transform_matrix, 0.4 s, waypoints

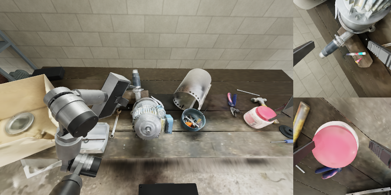R 487 -525 148, 1 -2 -100, -61 79 -2, 92. L 522 282 276, 58 -33 -74, -55 52 -66, 92. Camera 204 208 701, 59 -2 -81, -1 -100 2
right matrix: -0.794 -0.608 0.010 0.487 -0.608 0.794 -0.016 -0.525 0.002 -0.018 -1.000 0.148; gripper: 0.092
left matrix: -0.601 -0.547 0.582 0.522 -0.790 0.517 -0.330 0.282 -0.120 -0.658 -0.743 0.276; gripper: 0.092

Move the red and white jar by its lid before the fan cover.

right matrix: -0.862 -0.506 0.000 0.480 -0.506 0.862 0.006 -0.541 -0.003 0.005 -1.000 0.148
